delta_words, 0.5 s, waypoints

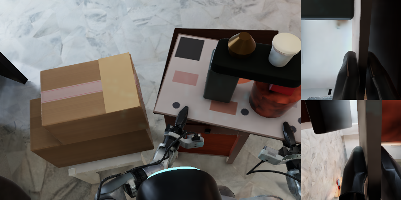R 330 809 269, -2 5 100, 1 -100 5, 8. L 39 808 330, 41 7 91, -2 100 -7, 7. Camera 1622, -8 91 42, 100 9 0

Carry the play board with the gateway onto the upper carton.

R right 1 up 27 away 7 tipaway 5 ccw 1 tipright 1 close 8 L right 1 up 28 away 5 tipaway 5 tipright 2 close 7
